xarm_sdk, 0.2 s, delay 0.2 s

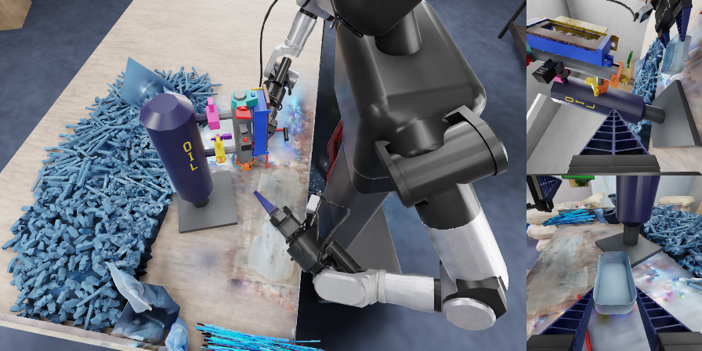R 293 -179 67, 43 85 -32, 89 -45 -1, 62. L 274 94 202, 58 -80 15, -11 -26 -96, 0. Camera 278 469 887, -3 -53 -85, -100 5 0
right.set_servo_cartesian([293.1, -179.3, 67.2, -179.0, -71.1, 62.2])
right.set_gripper_position(514)
left.set_servo_cartesian([273.8, 94.4, 202.1, -81.4, -13.7, -145.8])
left.set_gripper_position(0)

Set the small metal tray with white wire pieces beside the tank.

right.set_servo_cartesian([293.4, -120.5, 63.8, -180.2, -71.4, 75.9])
right.set_gripper_position(175)
